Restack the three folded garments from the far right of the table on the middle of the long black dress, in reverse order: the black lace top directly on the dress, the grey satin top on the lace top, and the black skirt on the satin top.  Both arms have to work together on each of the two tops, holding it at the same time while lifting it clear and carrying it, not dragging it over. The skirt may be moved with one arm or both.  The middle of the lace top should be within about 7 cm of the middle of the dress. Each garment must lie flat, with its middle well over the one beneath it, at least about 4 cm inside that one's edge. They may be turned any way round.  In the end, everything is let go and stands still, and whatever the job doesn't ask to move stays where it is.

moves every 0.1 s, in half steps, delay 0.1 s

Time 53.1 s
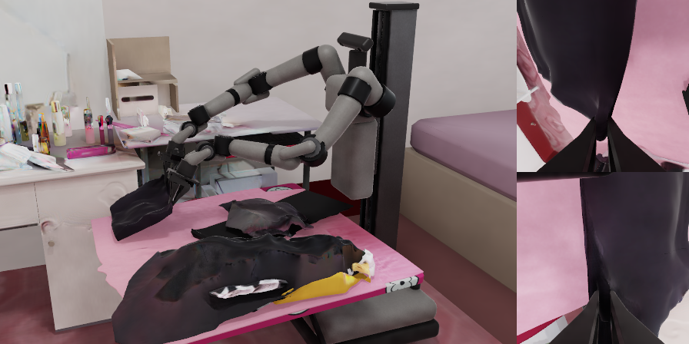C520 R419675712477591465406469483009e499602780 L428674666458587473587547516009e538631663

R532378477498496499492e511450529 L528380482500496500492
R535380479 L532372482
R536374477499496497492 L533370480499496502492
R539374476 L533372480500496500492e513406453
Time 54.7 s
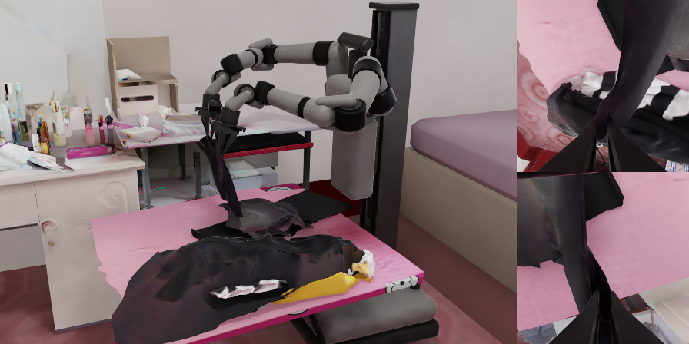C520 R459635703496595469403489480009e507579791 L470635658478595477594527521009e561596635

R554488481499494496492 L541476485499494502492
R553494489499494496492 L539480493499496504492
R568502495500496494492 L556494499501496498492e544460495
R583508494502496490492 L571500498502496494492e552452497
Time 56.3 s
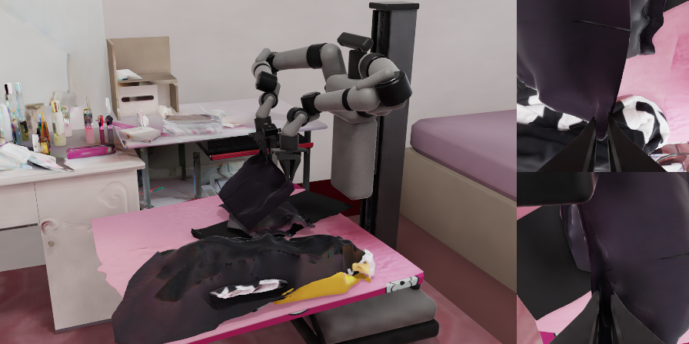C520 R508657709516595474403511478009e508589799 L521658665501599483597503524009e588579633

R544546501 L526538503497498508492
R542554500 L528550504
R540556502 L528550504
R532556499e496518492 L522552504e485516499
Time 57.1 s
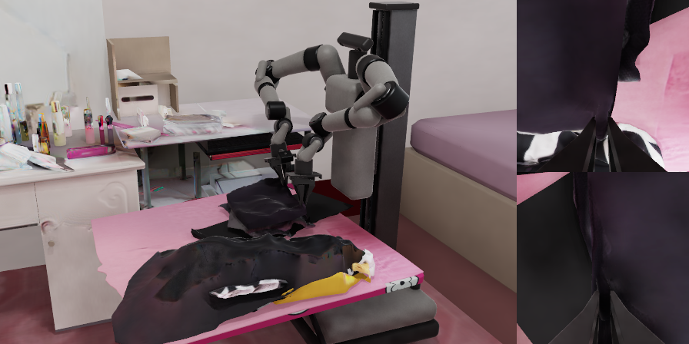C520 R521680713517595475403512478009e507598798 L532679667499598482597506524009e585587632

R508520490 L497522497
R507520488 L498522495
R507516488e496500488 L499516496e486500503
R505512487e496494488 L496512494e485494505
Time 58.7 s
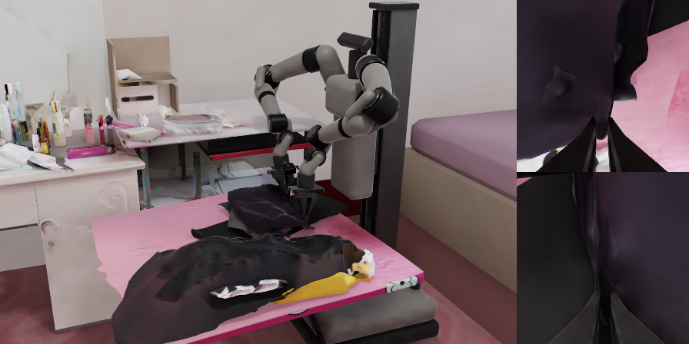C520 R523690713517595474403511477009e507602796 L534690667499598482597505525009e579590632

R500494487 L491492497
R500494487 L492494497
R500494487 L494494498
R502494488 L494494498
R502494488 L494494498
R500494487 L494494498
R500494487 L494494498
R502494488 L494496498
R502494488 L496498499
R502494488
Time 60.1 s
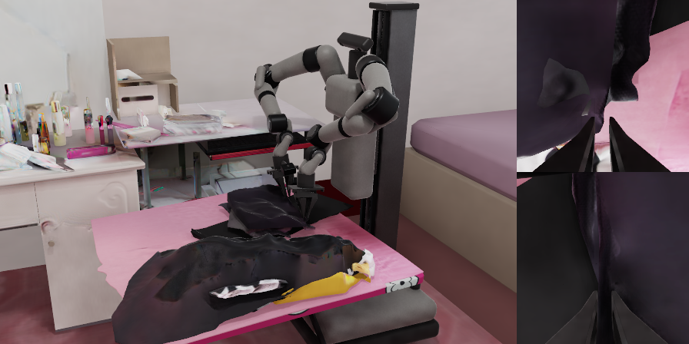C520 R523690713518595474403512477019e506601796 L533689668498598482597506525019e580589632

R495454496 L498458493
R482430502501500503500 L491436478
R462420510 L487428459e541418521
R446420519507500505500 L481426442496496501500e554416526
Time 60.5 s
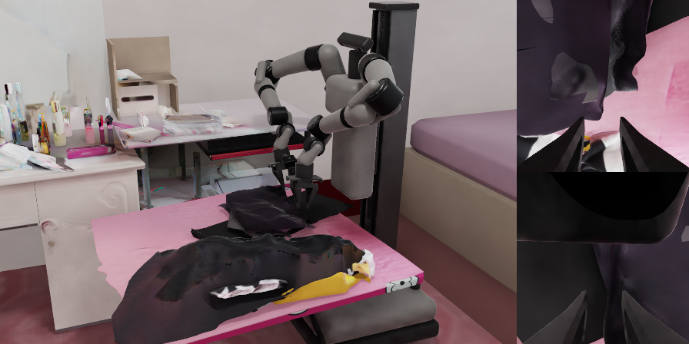C520 R522681712519595473404512476029e507596796 L531680668497599483597507522029e583583634

R445426529509500505500e528418517 L481432429494496500500
R440434536510500508500e533420516 L483442417496494499500
R434440540512502509500 L484446414496494499500
R437452539512502509500 L487454419496492501500
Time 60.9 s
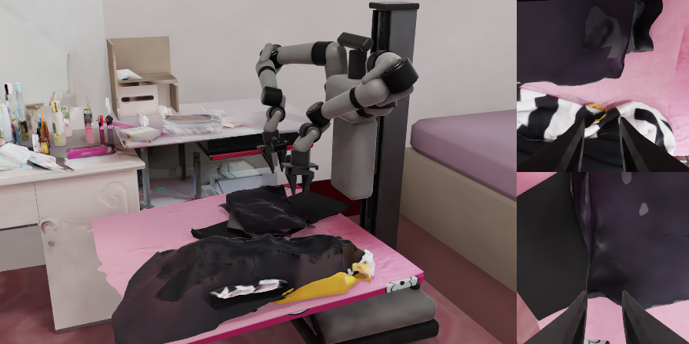C520 R513668717517596480404512476029e512582799 L527667659498599483597506521029e593570638

R444458533510502508500 L487460431497494501500
R460468522506500506500 L492474450
R471476515502500505500 L498482459498494499500
R487486508 L501492475
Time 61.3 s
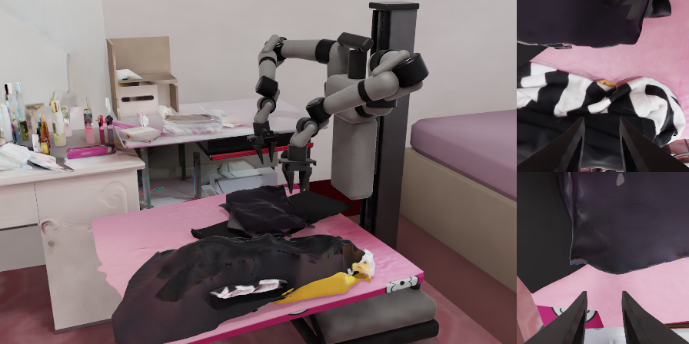C520 R505662722515598485403511477029e515576801 L524661649497598482597507522029e599567640

R490490505 L503496480
R493492502 L504498482
R494494500 L504498484
R494494500 L504498484
R494494500 L504498484
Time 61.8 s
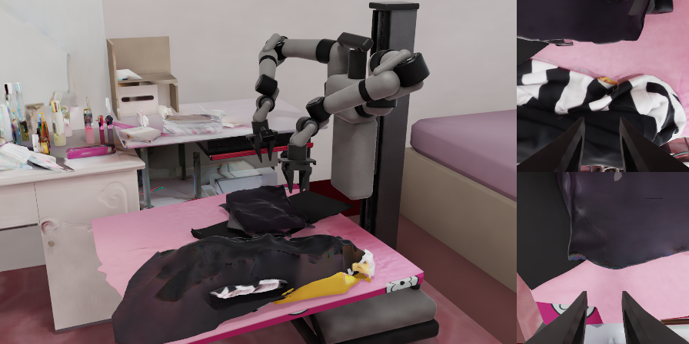C520 R504662723515598486403511477029e516575802 L524660648497598482597507523029e600567640

R496494501 L502498488
R498496499 L500498494
L499498496
hold
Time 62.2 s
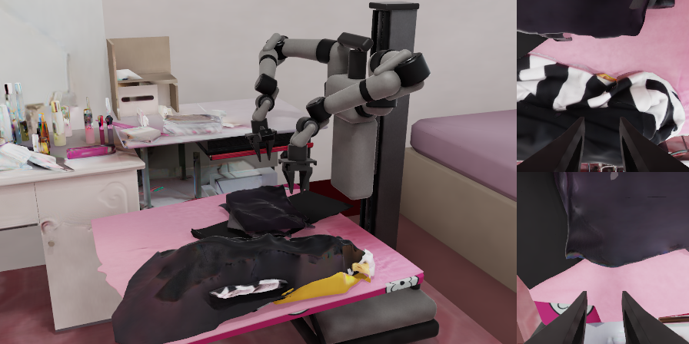C520 R503661723514598486403510477029e517575802 L525660647498598482597506524029e600567640

hold
hold
hold
hold
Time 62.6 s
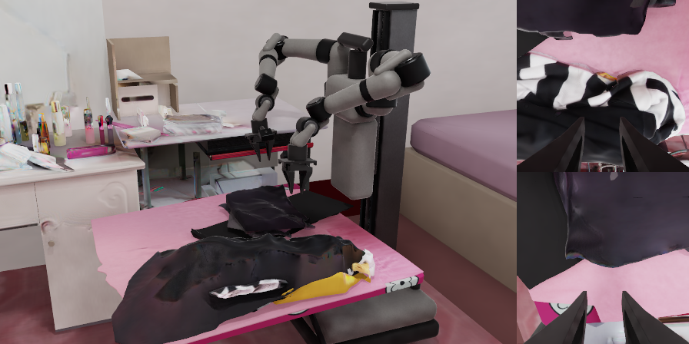C520 R503661723514598485403510477029e517575802 L525660646498598482597507524029e601567640

hold
hold
hold
hold
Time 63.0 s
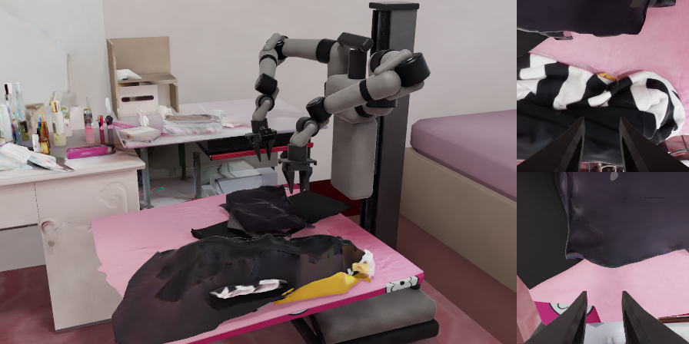C520 R503661723514598485403510477029e517575802 L525660646498598482597507524029e601567640

hold
hold
hold
hold
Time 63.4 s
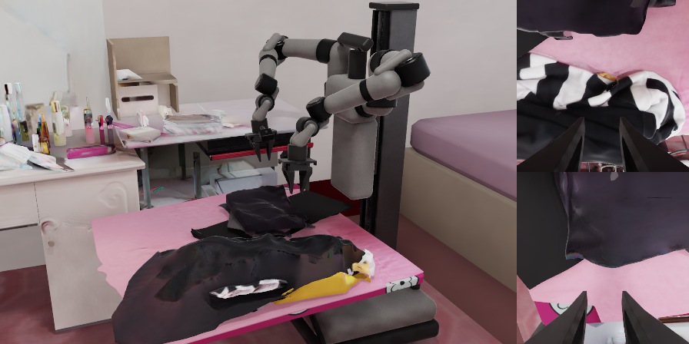C520 R503661723514598485403510477029e517575802 L525660646498598482597507524029e601567640

done
